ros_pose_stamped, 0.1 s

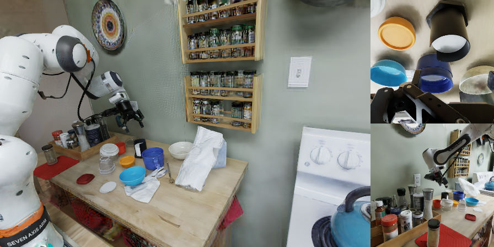R 579 158 149, -11 -52 -85, 98 -19 0, 87. Camera -76 -623 532, 77 53 -35, 54 -84 -8
pose: {position: {x: 0.5792, y: 0.1575, z: 0.1486}, orientation: {x: 0.742, y: 0.610, z: -0.215, w: 0.175}}
gripper: {position: 0.0873}

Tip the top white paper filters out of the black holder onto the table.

pose: {position: {x: 0.5796, y: 0.1569, z: 0.1473}, orientation: {x: 0.742, y: 0.610, z: -0.215, w: 0.175}}
gripper: {position: 0.0876}
